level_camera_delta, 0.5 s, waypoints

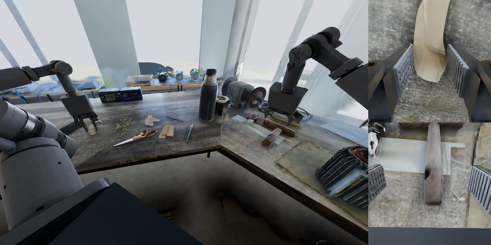R 426 323 475, 38 86 33, 65 0 -76, 81. L -523 432 558, 0 100 0, 89 0 46, 35. Base. Head 29 36. Camera 460, 0 58 82, 100 0 0

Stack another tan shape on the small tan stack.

R500500500500500500500 L498510499500499500494 B500500500 E500499
